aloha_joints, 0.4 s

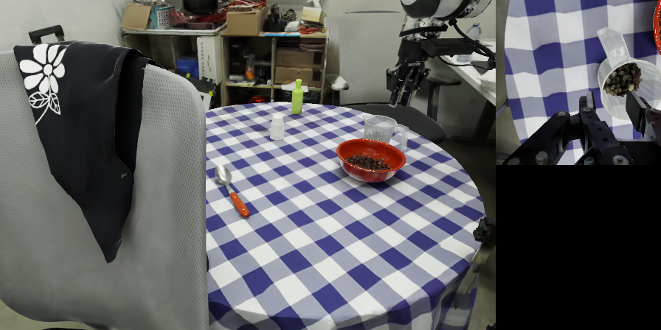R joints -64 46 10 -100 -6 145 -12, 393 -515 137, 5 7 -100, 64 77 8, 36. Camera 386 416 462, 38 -76 -53, -90 -44 -1
[-1.111, 0.805, 0.179, -1.754, -0.096, 2.539, -0.202, 0.42]

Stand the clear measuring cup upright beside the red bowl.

[-1.102, 0.850, 0.174, -1.711, -0.075, 2.537, -0.206, 0.42]
